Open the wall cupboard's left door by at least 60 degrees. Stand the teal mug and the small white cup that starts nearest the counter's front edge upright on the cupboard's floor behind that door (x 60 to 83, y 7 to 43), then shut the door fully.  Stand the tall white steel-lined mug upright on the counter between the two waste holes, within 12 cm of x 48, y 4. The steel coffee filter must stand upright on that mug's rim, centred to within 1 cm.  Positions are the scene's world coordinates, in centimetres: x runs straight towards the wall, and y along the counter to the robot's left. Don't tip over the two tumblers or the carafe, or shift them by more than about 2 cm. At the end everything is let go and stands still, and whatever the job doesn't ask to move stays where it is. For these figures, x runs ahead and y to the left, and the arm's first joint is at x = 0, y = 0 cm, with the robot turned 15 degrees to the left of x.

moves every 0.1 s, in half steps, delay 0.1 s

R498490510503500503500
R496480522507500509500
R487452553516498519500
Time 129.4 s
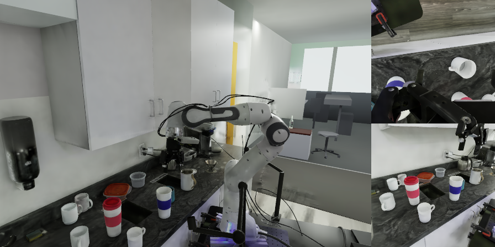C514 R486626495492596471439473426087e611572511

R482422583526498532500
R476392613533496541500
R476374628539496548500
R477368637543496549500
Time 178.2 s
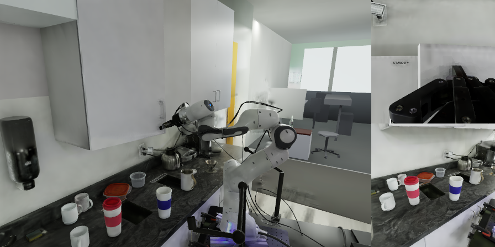C514 R463586569422546543450498413000e626582525

R423492564504490495500
R433492549501490496500
R446492537501492496500
R458492530503492497500
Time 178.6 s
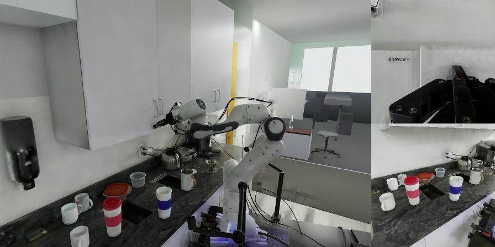C514 R454587577422546541453498412000e617574529

R468492526503492499500
R474492522503494499500
R479492520501494498500
R480492518
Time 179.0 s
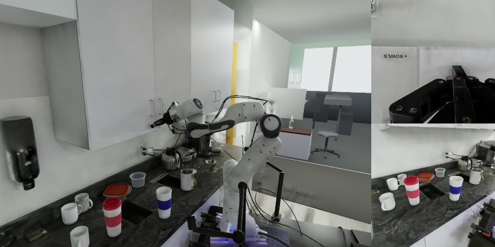C514 R451586579421546540454499411000e613572530

R483492515e484492513
R487494512
R489496511
R492496510
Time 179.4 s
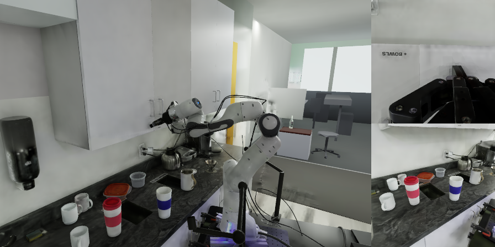C514 R450586579421546540455499411000e612571531

R494494510
R494494510
R494496510
R493498506
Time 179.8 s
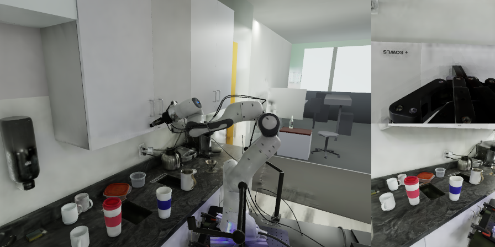C514 R450586580421546540455500411000e612571531

R493498506
R493498506
R493498506
R493498506
R493498506
R493498506
R493498506
R493498506
R493498506
R504494501
R514490497
R542494491495502496500
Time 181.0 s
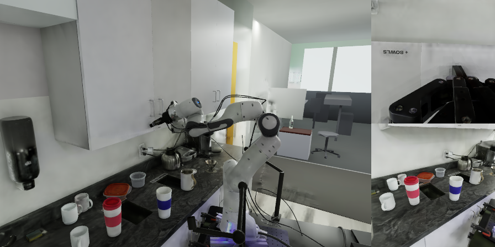C514 R450586580421546539455500410000e613572531

R568498486492504493500
R604528488487512484500
R631558486481516477500
R642598495474520472500
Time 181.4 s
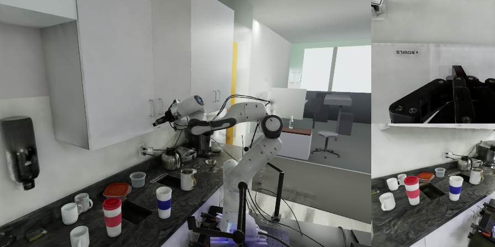C514 R458586581425552541451498413000e618576530

R646624507471524469500
R634646521470526467500
R620658533468528466500
R604664542468530466514e514512460
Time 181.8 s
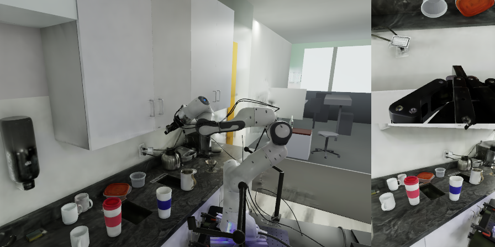C514 R476604585440568542439495421000e626582527

R593666548467530465505e494494465
R582668552468532466512
R575668556468532466500
R566670557468530466519
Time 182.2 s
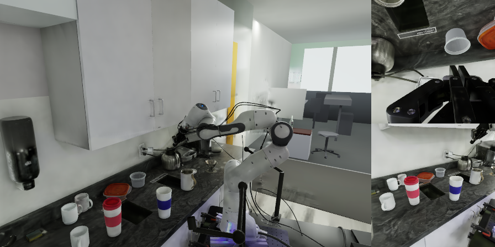C514 R488627593457582538427494431015e625581524

R561670557468532466512
R553664551471530469521
R545656548476528473512
R533638541482522480513
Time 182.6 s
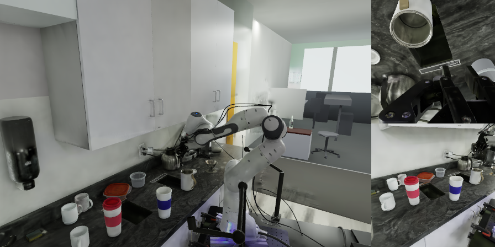C514 R496651602475592530419497442035e616574525

R524624538486518486505
R514602529491514490500
R510586523494512493500
R505562515496508494500
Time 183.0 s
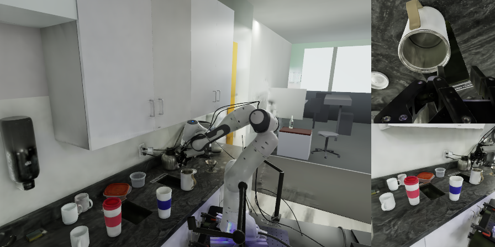C514 R499666607483595526415499447040e605567529

R503546508497506497500
R502528501
R501514498
R500508496
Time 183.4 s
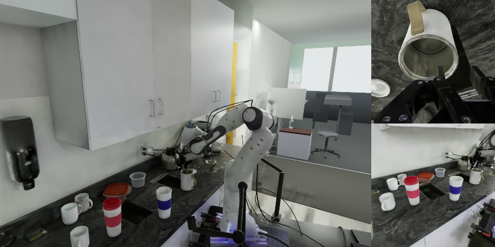C514 R499672609485595525415500448040e599565531

R500504496
R500504494
R500504494
R500504494
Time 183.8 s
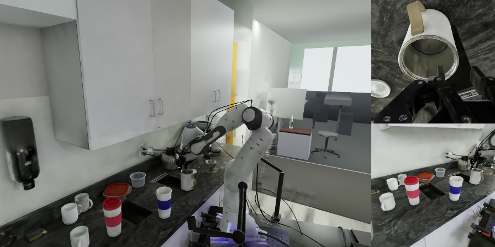C514 R499672609485595525414500449040e599565531

R500504494
R501502496
R501502496
hold
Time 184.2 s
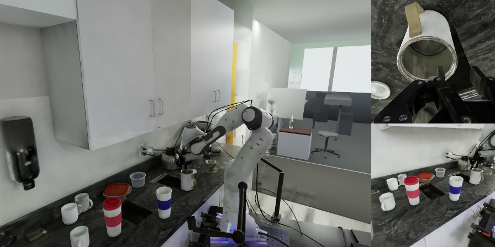C514 R499672608485596525414499449040e599565531

hold
hold
hold
hold
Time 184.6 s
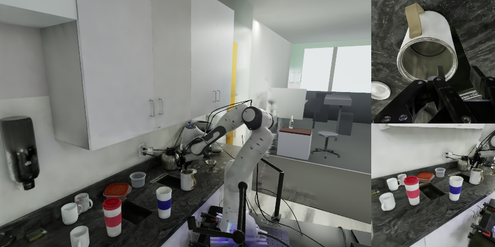C514 R499672608485596525414500449040e599565532

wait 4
R501508498
R499518497
R495540502
R490558509
R490564515
R490562520
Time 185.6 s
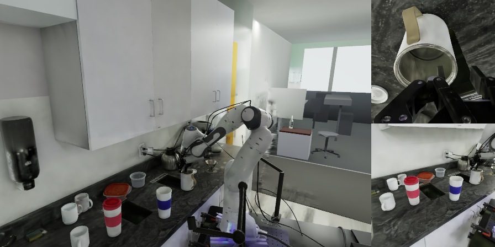C514 R499678607483595524414498449040e596564533

R490548520
R491536518
R493522517
R494514515
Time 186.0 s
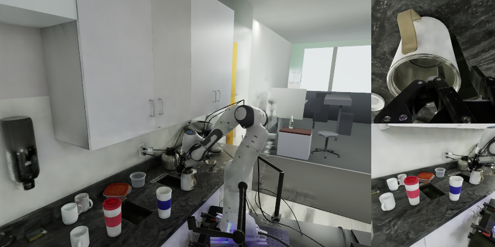C514 R498683608484596524414499449040e591563535

R494508515503502497460
R494506515503502499460
R494504515503502499462
R494504515501502498472
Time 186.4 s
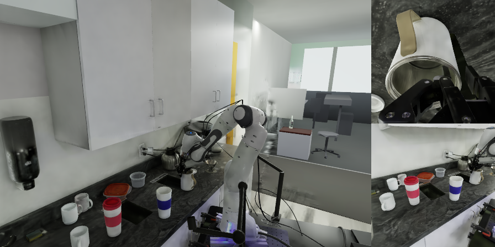C514 R498684608484596524414498449018e589562535

R497504514501502496482
R497504512501502496491
R499504508501502498491
R500504506501500498491
